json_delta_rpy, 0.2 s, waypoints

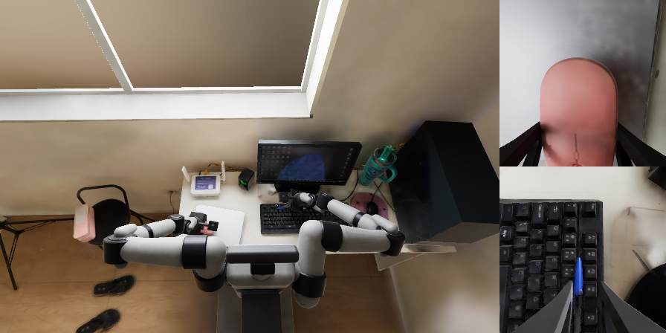R 345 -143 93, 10 57 -82, 99 0 12, 23. L 246 250 70, 13 -24 -96, -97 17 -17, 57. Camera -145 36 1300, 51 -1 -86, -1 -100 0

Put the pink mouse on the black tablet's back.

{"right": {"position": {"x": -1.4, "y": 1.8, "z": -8.0}, "rotation": {"roll": 0.3, "pitch": 0.3, "yaw": 0.3}, "grip": 0.26}, "left": {"position": {"x": 0.5, "y": -0.5, "z": -3.9}, "grip": 0.19}}
